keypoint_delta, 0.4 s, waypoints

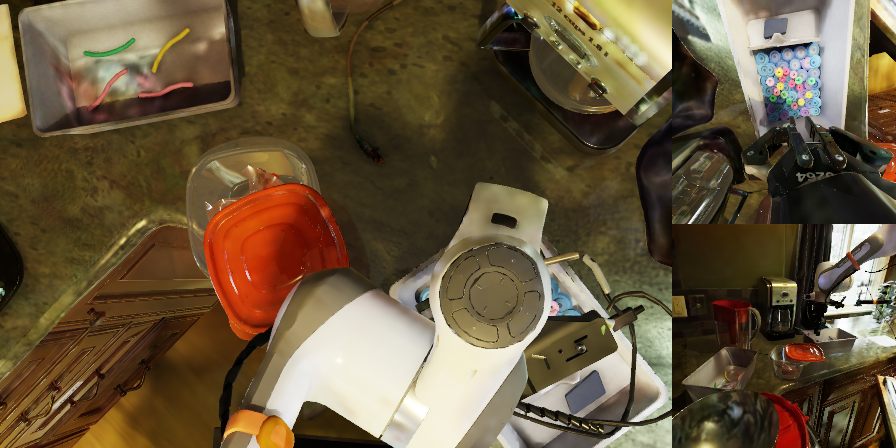R 15 895 -16, 0 100 0, -88 0 -48, 25. Camera 999, -15 99 5, 99 16 0

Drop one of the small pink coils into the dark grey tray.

R499578501503501501495500497
